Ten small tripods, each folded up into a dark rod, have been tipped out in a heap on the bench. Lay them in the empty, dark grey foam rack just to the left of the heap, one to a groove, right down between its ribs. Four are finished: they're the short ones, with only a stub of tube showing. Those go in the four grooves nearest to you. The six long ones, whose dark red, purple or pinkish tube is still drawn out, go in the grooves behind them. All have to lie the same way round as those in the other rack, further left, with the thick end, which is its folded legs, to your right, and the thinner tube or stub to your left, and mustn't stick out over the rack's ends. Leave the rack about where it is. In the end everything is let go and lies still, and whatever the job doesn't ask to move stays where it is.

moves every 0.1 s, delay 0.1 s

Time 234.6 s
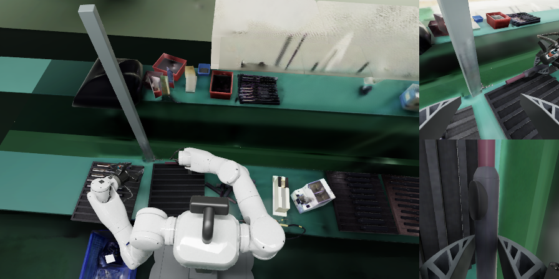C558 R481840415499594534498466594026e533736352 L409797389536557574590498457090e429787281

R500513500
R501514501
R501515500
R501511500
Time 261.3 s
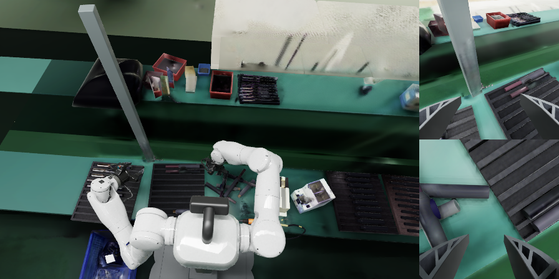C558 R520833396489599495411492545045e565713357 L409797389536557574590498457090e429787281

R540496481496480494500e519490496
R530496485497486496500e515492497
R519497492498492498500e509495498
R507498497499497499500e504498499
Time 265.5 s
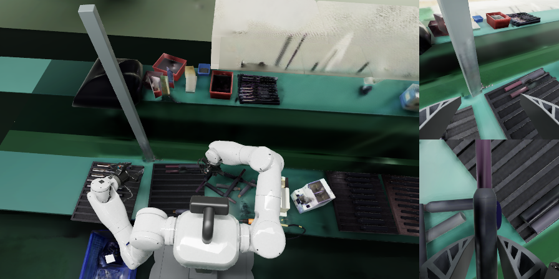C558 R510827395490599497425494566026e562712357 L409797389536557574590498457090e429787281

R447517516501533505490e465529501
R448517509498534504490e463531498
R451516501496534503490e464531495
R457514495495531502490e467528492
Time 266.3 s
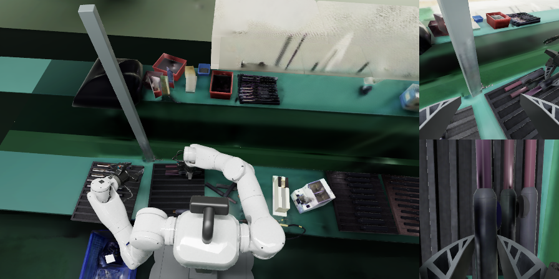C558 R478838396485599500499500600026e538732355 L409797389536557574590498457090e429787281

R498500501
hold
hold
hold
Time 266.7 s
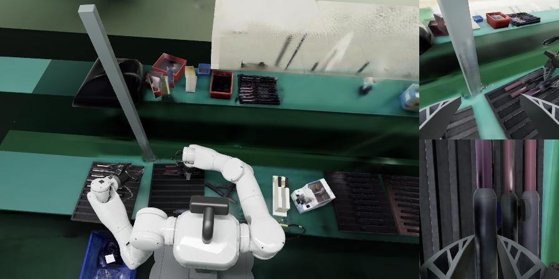C558 R476839396484599500501500600026e537733354 L409797389536557574590498457090e429787281

R499505501
R499511501
R500515500
R501516500
R501516501
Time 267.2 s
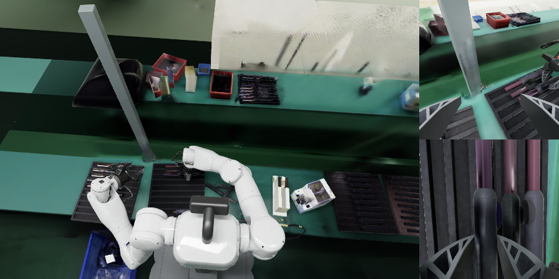C558 R476843396484599500502500600026e536736353 L409797389536557574590498457090e429787281

R500514500
R500510500
R500507500
R501504501500500500514e499509497
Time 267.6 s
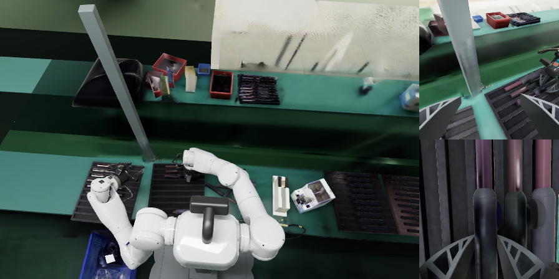C558 R476848396484599500502500600026e534740351 L409797389536557574590498457090e429787281

R501502500499500500508e500507498
R499500500499501500507
hold
hold
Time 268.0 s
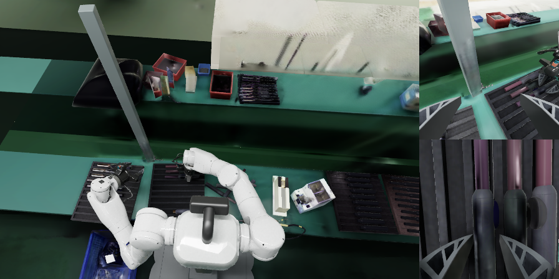C558 R476848397484599499502501600034e534742351 L409797389536557574590498457090e429787281

hold
R501487500
R501474500
R514461500502493498511
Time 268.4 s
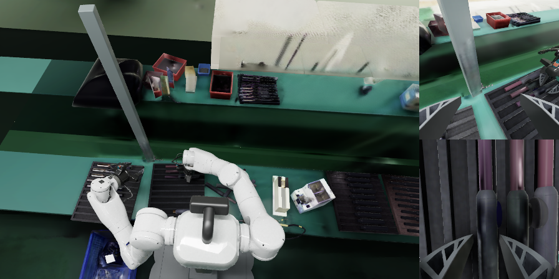C558 R476846396485599499502501600034e535739352 L409797389536557574590498457090e429787281

R529458495504485495511
R522473497503490496507
R508491499501497499500
hold
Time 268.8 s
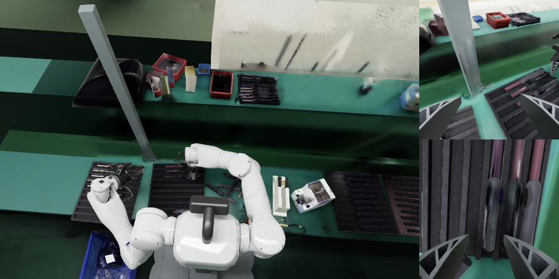C558 R483833394489599500489498599045e544726357 L409797389536557574590498457090e429787281

hold
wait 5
R505501501501499498500e501499500
R520502504503494496500e508495502
R540504505505488492500e518489504
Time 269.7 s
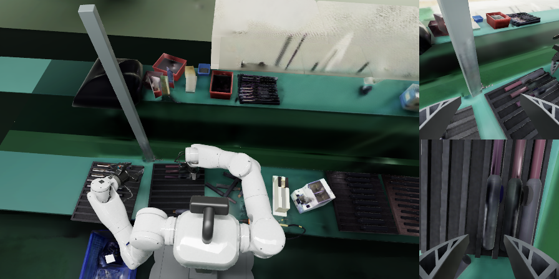C558 R486834395491600503485496599045e547724357 L409797389536557574590498457090e429787281

R559504505507484489500e527484504
R568503500506480488500e534480503
R574500495505477488500e538477501
R574498488504476488500e541475498
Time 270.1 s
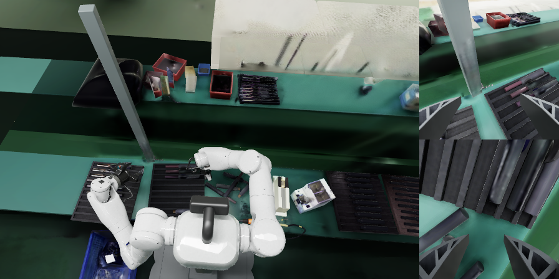C558 R509834396504599511461492592045e556719357 L409797389536557574590498457090e429787281

R570496480502476489500e541476495
R560495472500477492500e540477492
R549494468498479494500e536480490
R537494469498483496500e531483490
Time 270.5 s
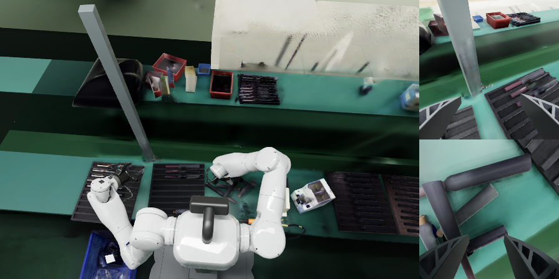C558 R534833388513598517431497572045e571710355 L409797389536557574590498457090e429787281

R525495473498487498500e523488491
R513497482498492500500e514493494
R505499492499497500500e506497497
R501499498
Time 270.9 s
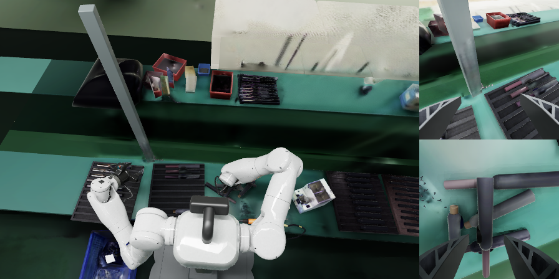C558 R543831379512598517420500560045e579705352 L409797389536557574590498457090e429787281

hold
hold
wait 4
R501506502
R502512503
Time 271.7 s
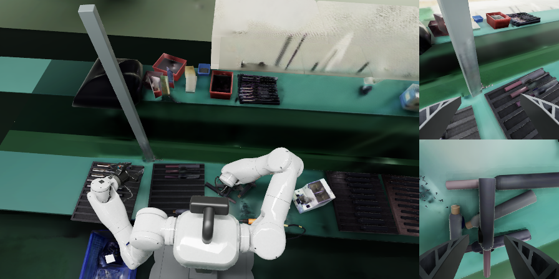C558 R543831379513598517420500560045e580705352 L409797389536557574590498457090e429787281

R502516502
R503516501
R502513501
R502514501
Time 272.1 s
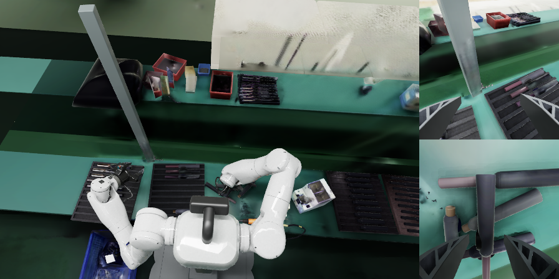C558 R544837380513598517420500560045e579710353 L409797389536557574590498457090e429787281

R502515502
R503516501
R502516501
R501512500
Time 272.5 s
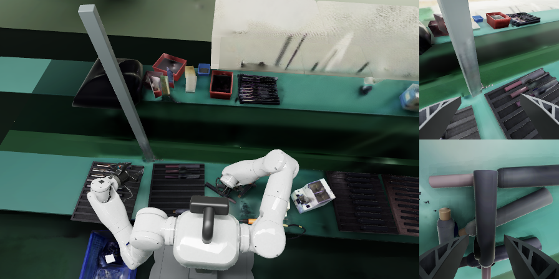C558 R545842381513598517420500560045e578713354 L409797389536557574590498457090e429787281

R501509500
R501509501
R501506500500500499460
R500503499500500499460
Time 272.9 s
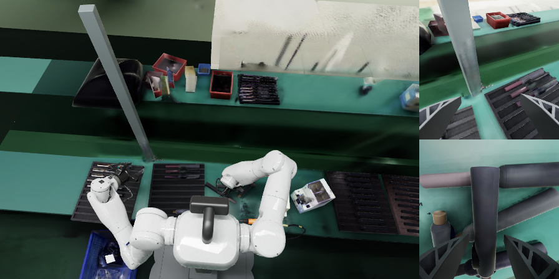C558 R545845381513598517420500560032e577716354 L409797389536557574590498457090e429787281

R500501499500500500468
R500501499500500500475
R500501499500500500475
R500501499500500500475
R500492499
R500483499
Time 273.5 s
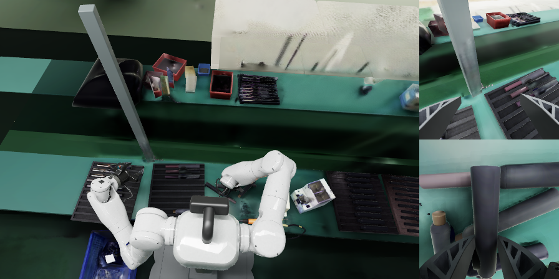C558 R545845381513598517420500560026e577715354 L409797389536557574590498457090e429787281

R486469502497493502490
R469460503495485504490
R476471506496468499490
R491489503497454494490
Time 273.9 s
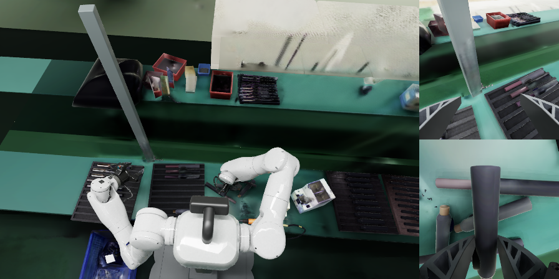C558 R539834381508599514411501545026e576707353 L409797389536557574590498457090e429787281

R503500499497449491490
R503500500496449492490
R502499501496450492490
R503498502497450492490
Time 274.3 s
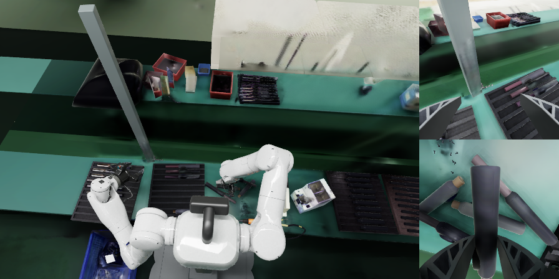C558 R537833381507599514405511472026e567699353 L409797389536557574590498457090e429787281

R502499502497450491490
R503499501497450491490
R502499501498471495490
R504499501500493498490
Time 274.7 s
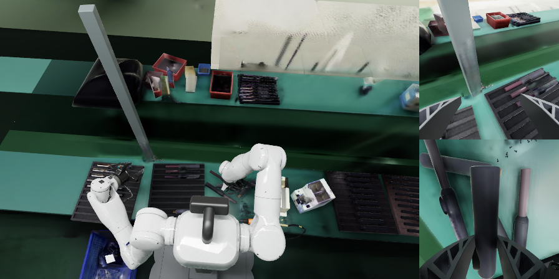C558 R537832381507599514446516417026e560696353 L409797389536557574590498457090e429787281

hold
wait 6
R493501502499498501490e498502501
R475505505498493503490e493509503
R450510508497485505490e487519506
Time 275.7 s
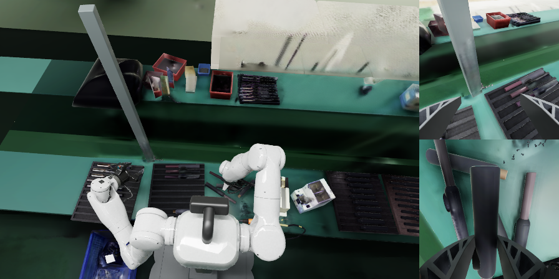C558 R535833383506599514452515413026e558698354 L409797389536557574590498457090e429787281

R428512508496480507490e482528508
R416511507496478508490e478534508
R411509503496478507490e475538506
R413507500496480506490e474540503
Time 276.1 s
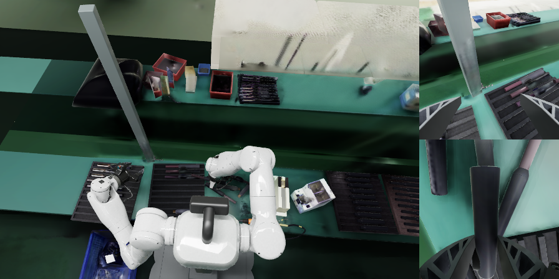C558 R509837386495599509477508403026e552707356 L409797389536557574590498457090e429787281

R420504498496484506490e474540500
R433501498496488505490e477536497
R448499498496493503490e480531496
R462499498497497502490e485523495
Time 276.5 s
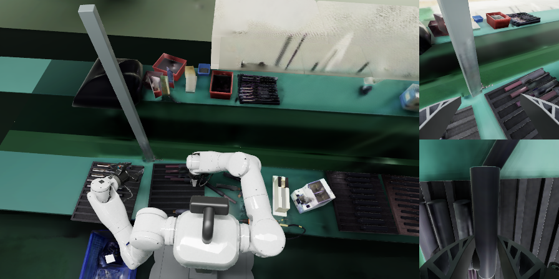C558 R481838387488599502499502400026e542721356 L409797389536557574590498457090e429787281

R477499498e491514497
R490499498e497506499
R497500498
R498500498
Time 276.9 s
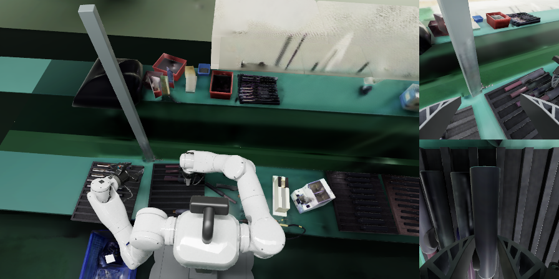C558 R473838387487599500501501400026e539727355 L409797389536557574590498457090e429787281

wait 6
R499506500500499501490
R499512500
R500516499
R500510500
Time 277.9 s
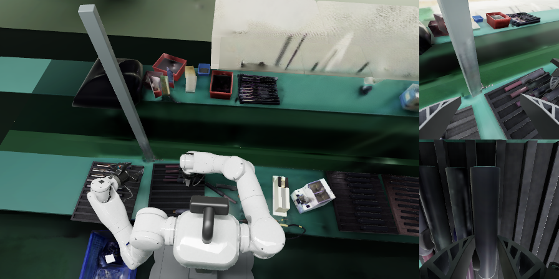C558 R472841387485599500501500400026e538729355 L409797389536557574590498457090e429787281

R500510500
R500512501
R501515499e500517497
R501511500e502515498
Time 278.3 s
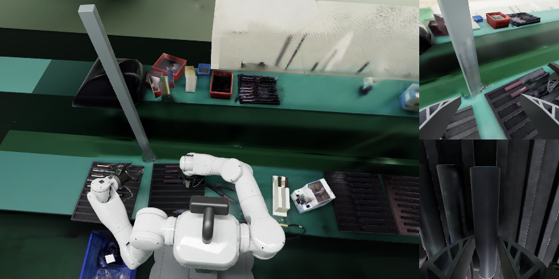C558 R472846387486599500502501400026e537734354 L409797389536557574590498457090e429787281

R500508500
R500503501499500500514
R500501500499500500509
R501501501500500500507
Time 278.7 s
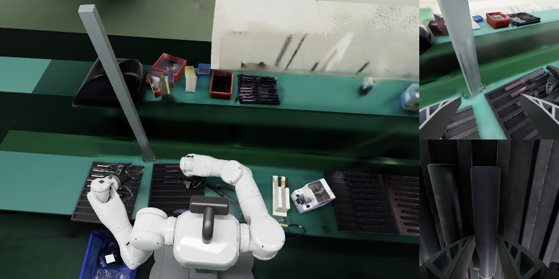C558 R472848387486599499501499400031e537737353 L409797389536557574590498457090e429787281

hold
hold
hold
R501488501
R501474500
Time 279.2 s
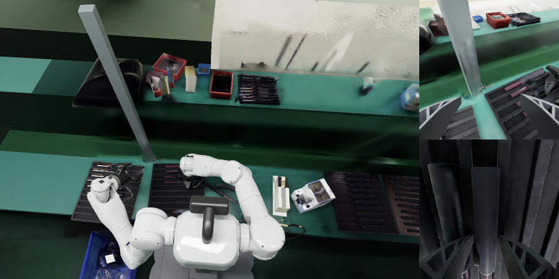C558 R472848387486599499502499400034e538736354 L409797389536557574590498457090e429787281

R514461500500507498511
R529457498499515495511
R520472499499510497507
R503489499
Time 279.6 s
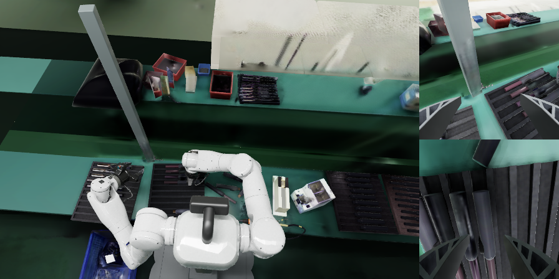C558 R480833387491600500488499401045e546726357 L409797389536557574590498457090e429787281

R499499498
hold
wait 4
R502500501500501500500e502499500
R509502501500505500500e507497501
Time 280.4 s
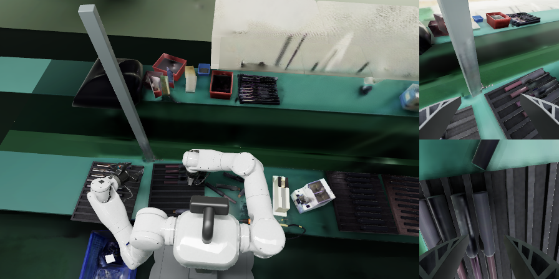C558 R480833386490600499488498401045e548725357 L409797389536557574590498457090e429787281

R519504501500509500500e513495502
R530507501500513499500e519492502
R538508501500517498500e522491502
R545509499499518496500e523491501
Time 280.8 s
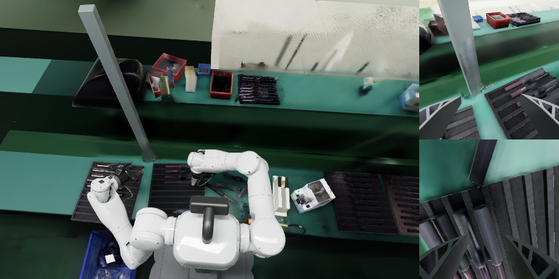C558 R487834386490599501472498404045e553723358 L409797389536557574590498457090e429787281

R548508496499518494500e523491500
R546507494499517494500e520492500
R538505492498513495500e516493499
R525503495499508496500e510496499
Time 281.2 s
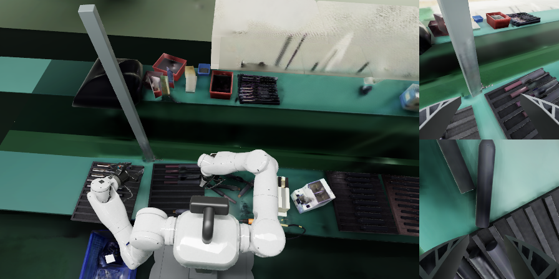C558 R505837384497600501449499414045e561720357 L409797389536557574590498457090e429787281

R510501498500503498500e504499500
R503501499
hold
hold
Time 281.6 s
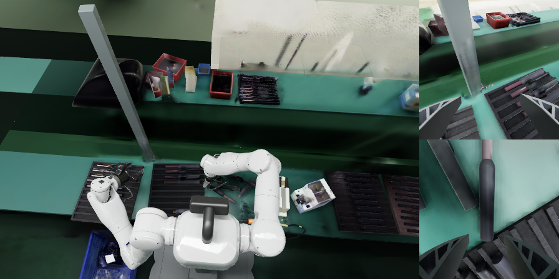C558 R509837383500600500445500416045e563719357 L409797389536557574590498457090e429787281

hold
R501507500
R501513500
R500516499
R500516499e486504501
R500515499e484502500
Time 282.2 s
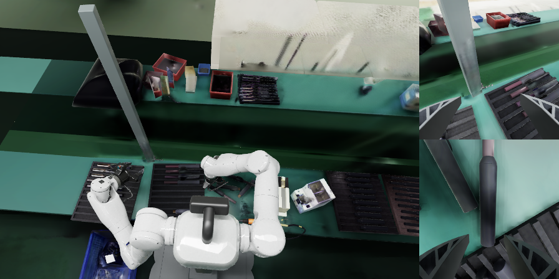C558 R509843383499600500445500417045e562722357 L409797389536557574590498457090e429787281

R502515500
R501515501
R500516499
R500516499
